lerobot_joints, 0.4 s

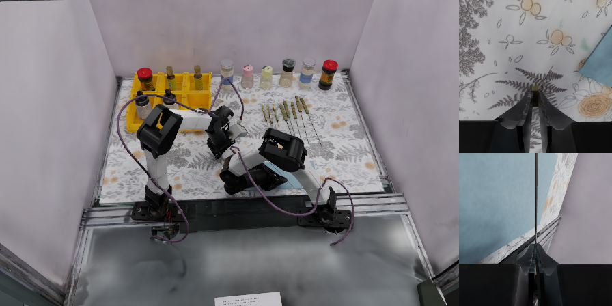R joints 76 125 70 -88 44 61, 138 -155 47, 53 -73 -43, 27 -34 90, 1. L joints -37 99 60 -34 7 21, 259 100 20, 16 -27 -95, -86 -52 0, 7. Camera -593 17 1155, 61 3 -79, 4 -100 0
{"right_j1.pos": 75.7, "right_j2.pos": 124.5, "right_j3.pos": 70.5, "right_j4.pos": -88.2, "right_j5.pos": 43.6, "right_j6.pos": 60.6, "right_grip.pos": 1, "left_j1.pos": -37.2, "left_j2.pos": 99.5, "left_j3.pos": 59.9, "left_j4.pos": -33.6, "left_j5.pos": 7.0, "left_j6.pos": 21.3, "left_grip.pos": 8}

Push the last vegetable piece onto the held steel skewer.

{"right_j1.pos": 75.7, "right_j2.pos": 124.5, "right_j3.pos": 70.5, "right_j4.pos": -88.2, "right_j5.pos": 43.6, "right_j6.pos": 60.6, "right_grip.pos": 0, "left_j1.pos": -37.7, "left_j2.pos": 105.8, "left_j3.pos": 75.8, "left_j4.pos": -46.2, "left_j5.pos": 13.5, "left_j6.pos": 43.3, "left_grip.pos": 6}
